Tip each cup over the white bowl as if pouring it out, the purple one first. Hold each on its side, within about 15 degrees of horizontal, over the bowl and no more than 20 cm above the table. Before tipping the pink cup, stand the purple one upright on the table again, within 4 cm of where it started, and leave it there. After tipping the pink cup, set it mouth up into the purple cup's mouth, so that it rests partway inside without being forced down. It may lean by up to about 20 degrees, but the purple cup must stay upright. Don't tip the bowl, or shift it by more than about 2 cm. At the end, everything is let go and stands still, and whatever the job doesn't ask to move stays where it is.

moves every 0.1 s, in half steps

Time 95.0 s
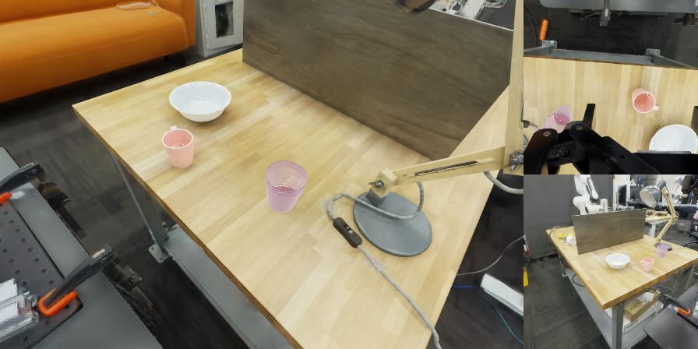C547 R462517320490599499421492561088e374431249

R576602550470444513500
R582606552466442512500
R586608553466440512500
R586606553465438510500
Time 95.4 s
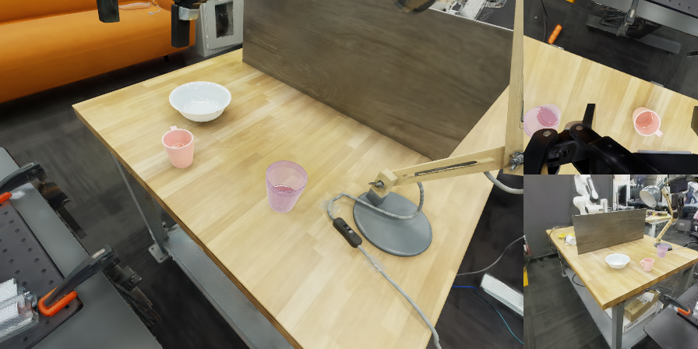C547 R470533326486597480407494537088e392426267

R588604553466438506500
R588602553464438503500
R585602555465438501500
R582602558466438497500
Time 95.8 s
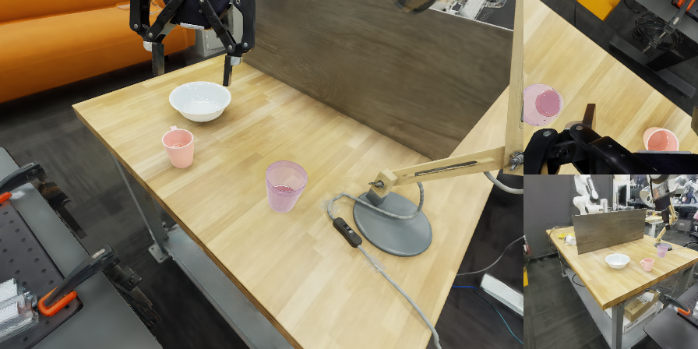C547 R480549333494592460400497508088e407428288

R580602560466438495500
R580602560467438494500
R580602560469438492500
R580602558469438490500
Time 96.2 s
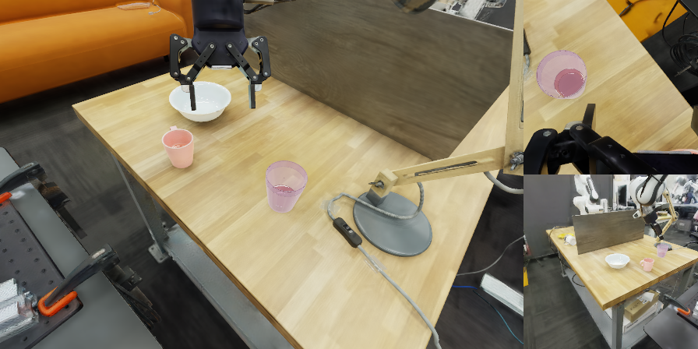C547 R490564340512583446403499478088e416436306

R580602558470438488500
R578598551472444487500
R575594544476448488500
R571578522482460489500
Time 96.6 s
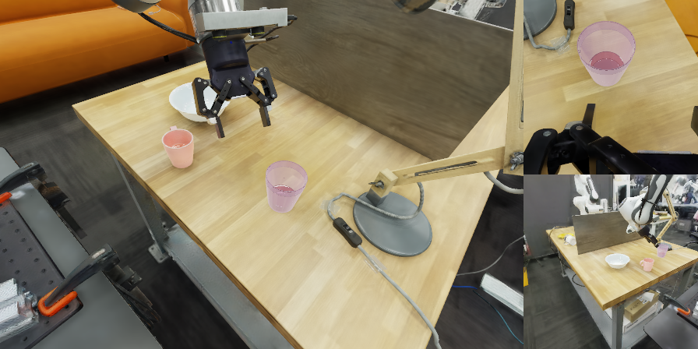C547 R499579346532574441413499451088e422446319

R566560500488472491500
R558540484496484493500
R551524478500492494500
R535508486
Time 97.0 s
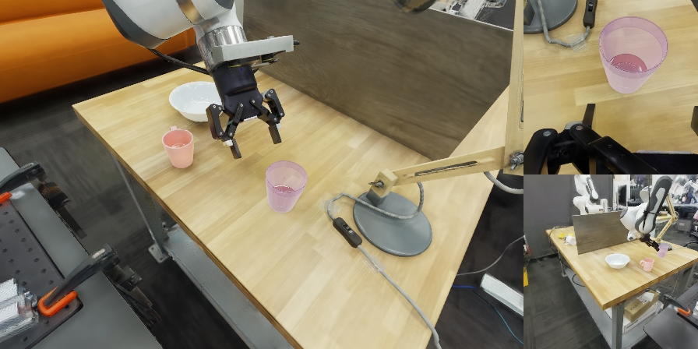C547 R506587343539570441418498443088e425451324

R524500496
R516498502
R513498505
R511498505
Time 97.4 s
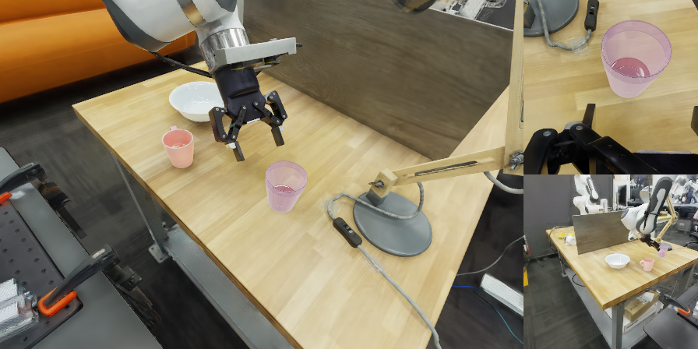C547 R507587342539570441418498443088e426451324

R511498505
R510498502
R508498500
R504498499
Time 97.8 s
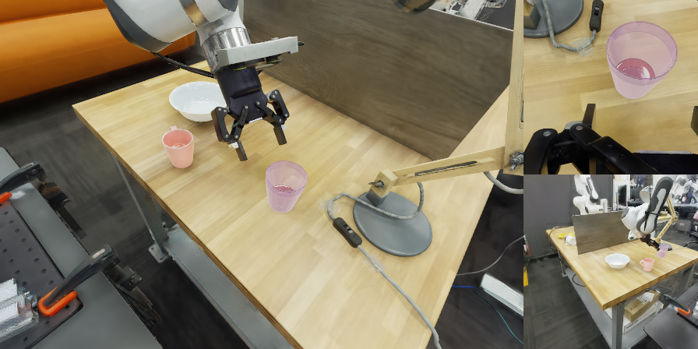C547 R508587343540571442418500443088e426451324

hold
hold
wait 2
R509506480
R521514460
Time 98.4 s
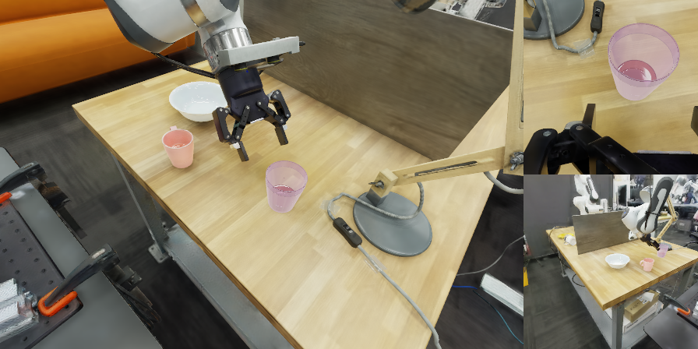C547 R509587342541570442418500443088e427452324

R531524442
R536534431
R530536438
R521532450
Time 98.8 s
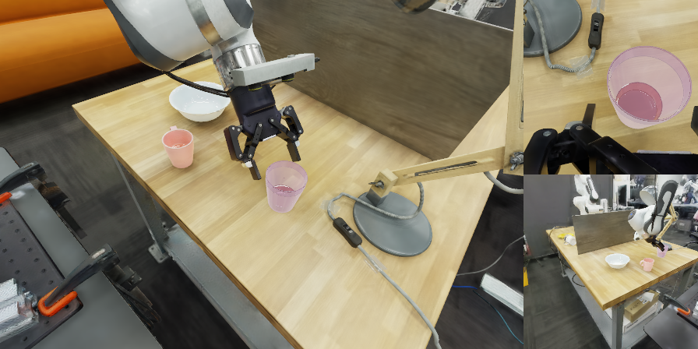C547 R515590333541571442418500443088e430453323

R516526463
R512522470
R513520472
R514520470
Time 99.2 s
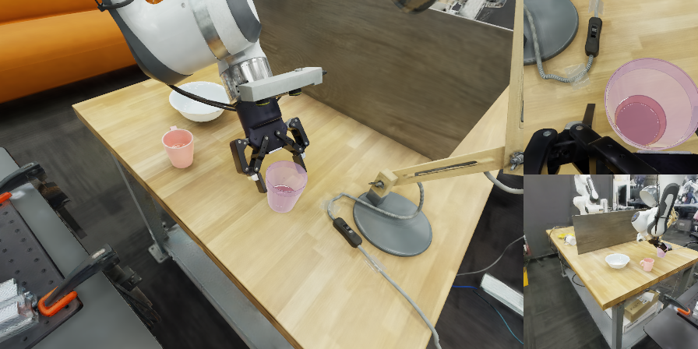C547 R518593329541571442418500443088e432454323

R510516478500500502460
R503512486500500502460
R500508494500500502460
R499506498500500500460
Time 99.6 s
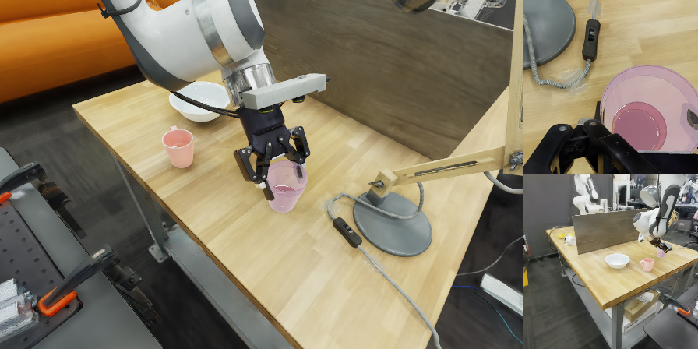C547 R519594327540571442418500443072e433455322

R499504498500500500460
R499504498500500500460
R499504498500500500460
R499504498
R499504498
R499504498
R499504498
R495482497
R493458494
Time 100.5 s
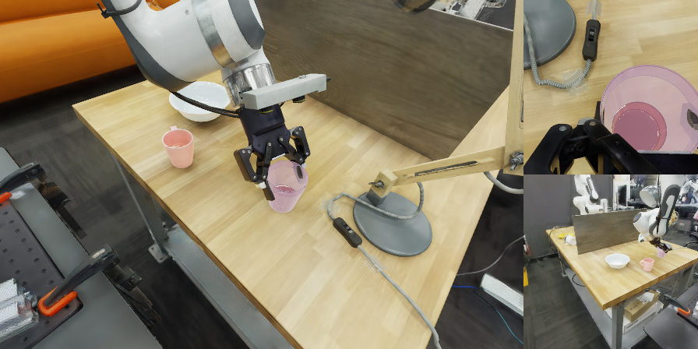C547 R519594326540571442418500443072e433455322

R493434496
R494412500
R495410503
R494414500
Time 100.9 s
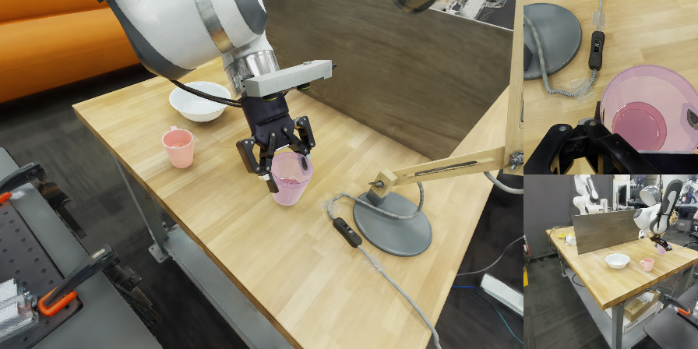C547 R521588327541571443418503443072e432451320

R488434497495500503490
R487454495495500505490
R485466494495500505490
R485472494495500505490
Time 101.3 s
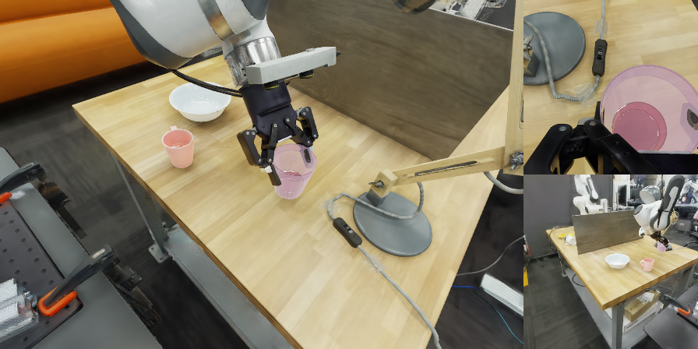C547 R521584327542571444418503443072e430449318

R485472494495500505490
R487472495495500505490
R488474499
R489480501
